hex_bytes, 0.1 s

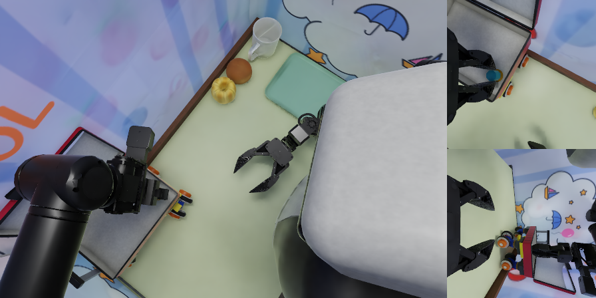R 57 772 61, -77 17 -61, -62 0 78, 69. L -185 707 25, 0 100 0, 99 0 -12, 26. Camera 871, 0 98 21, 100 0 0

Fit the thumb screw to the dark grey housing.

8008008008008008003CC8087FB80280280B951C80
